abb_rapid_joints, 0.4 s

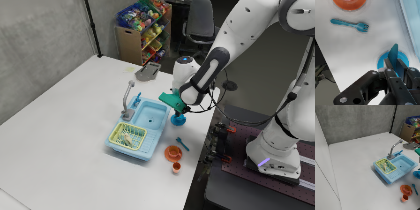R joints -4 14 -4 -148 3 160 98, 436 -66 171, -1 0 -100, 95 -30 -1, 15. Camera 295 543 907, 27 -62 -74, -92 -40 0
MoveAbsJ [-3.8,13.7,-4.0,-147.5,3.4,160.1,98.2], vmax, fine, tool0;
g_MoveTo 15.4;

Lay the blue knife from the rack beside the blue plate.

MoveAbsJ [-11.2,29.4,0.6,-151.8,6.3,180.7,90.1], vmax, fine, tool0;
g_MoveTo 0.0;
